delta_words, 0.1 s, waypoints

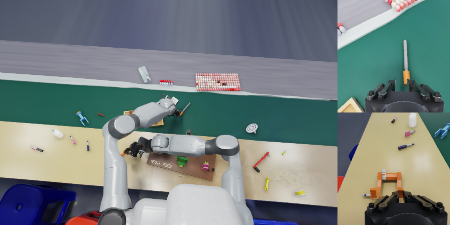R -267 1186 308, -76 65 0, 9 11 99, 12. L 78 1201 606, 29 88 38, 78 1 -62, 27. Camera 1256, 1 90 45, 100 -1 0

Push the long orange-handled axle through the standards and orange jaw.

R left 1 tipaway 0 close 12 L right 14 down 7 near 7 tipnear 1 tipright 1 open 1
